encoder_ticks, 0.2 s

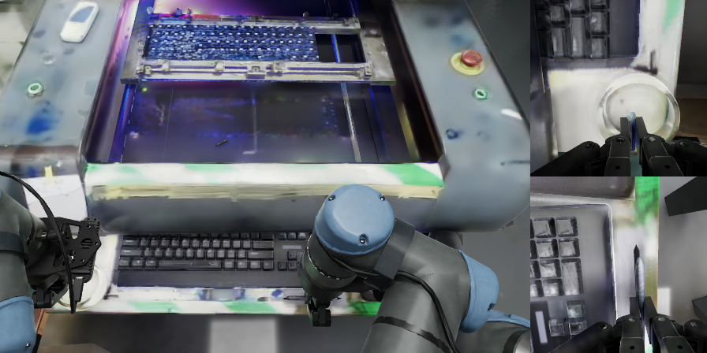R joints -47 -66 -146 -58 90 149, 281 -190 35, 0 0 -100, -96 29 0, 7. L joints -82 -86 -130 -49 88 111, 423 190 55, 8 -2 -100, -96 25 -9, 7. Camera 141 -31 700, 50 -20 -84, -29 -95 5
1517,1294,390,1386,3071,3745,7,1112,1071,566,1490,3048,3316,7

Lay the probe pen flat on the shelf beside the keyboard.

1519,1285,378,1408,3071,3747,0,1108,1054,558,1515,3049,3312,0
